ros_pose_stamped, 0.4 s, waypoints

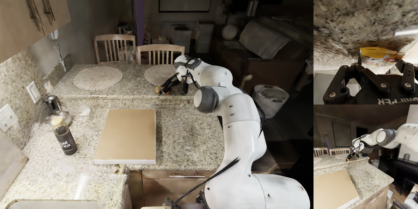R 831 189 126, 18 72 -67, -97 25 1, 77. Camera -204 271 807, 79 -4 -62, -5 -100 0
pose: {position: {x: 0.8308, y: 0.1895, z: 0.1256}, orientation: {x: -0.557, y: 0.725, z: 0.251, w: 0.319}}
gripper: {position: 0.0771}

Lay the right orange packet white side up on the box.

pose: {position: {x: 0.8055, y: 0.1975, z: 0.1803}, orientation: {x: -0.503, y: 0.765, z: 0.291, w: 0.278}}
gripper: {position: 0.0372}
